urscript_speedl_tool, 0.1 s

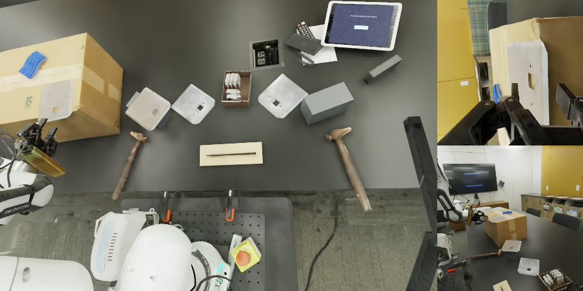R -743 657 306, -2 33 94, -4 94 -33, 47. Camera 954, -19 94 28, 98 20 0

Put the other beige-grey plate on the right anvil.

speedl(in_tool([-0.032, -0.006, 0.002, 0.01, -0.16, -0.16]), a=5)
rq_move(121)
